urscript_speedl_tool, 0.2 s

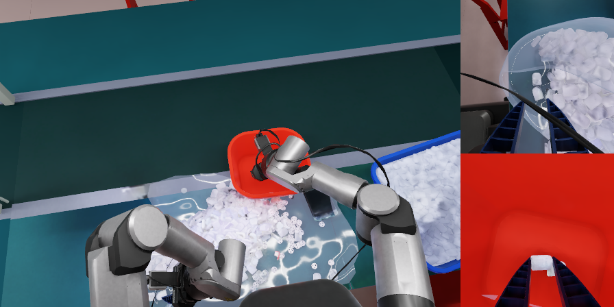R 117 1084 442, -12 94 32, 93 -1 37, 30. L -175 1008 56, -63 77 -10, -8 7 99, 30. Camera 1102, 0 91 42, 100 0 0

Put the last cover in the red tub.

speedl(in_tool([-0.006, -0.012, 0.017, -0.04, 0.00, 0.10]), a=5) # right
rq_move(196) # right
speedl(in_tool([0.000, 0.000, 0.000, 0.00, 0.00, 0.00]), a=5) # left
rq_move(180) # left
